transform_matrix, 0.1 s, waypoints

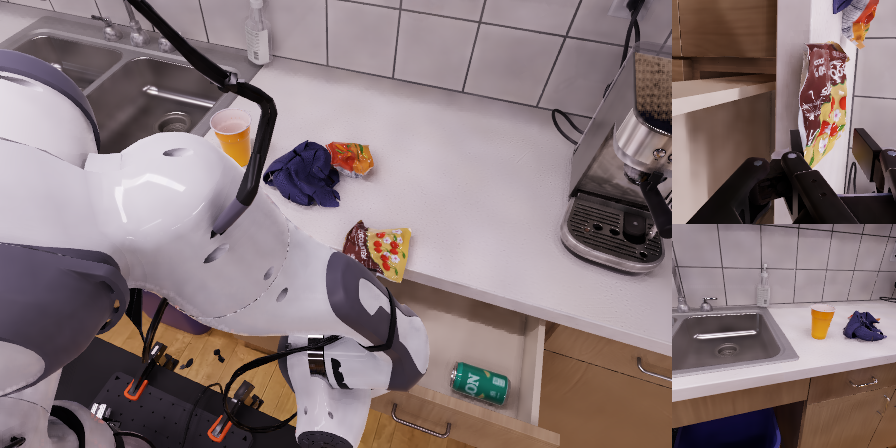R 440 -269 225, 92 15 -37, 37 6 93, 42. Camera 3 -385 942, 59 24 -77, 38 -92 0
matrix: -0.158 0.370 0.916 0.440 0.987 0.060 0.146 -0.269 -0.001 0.927 -0.375 0.225; gripper: 0.042

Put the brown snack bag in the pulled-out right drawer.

matrix: -0.135 0.332 0.934 0.448 0.991 0.069 0.119 -0.281 -0.025 0.941 -0.338 0.217
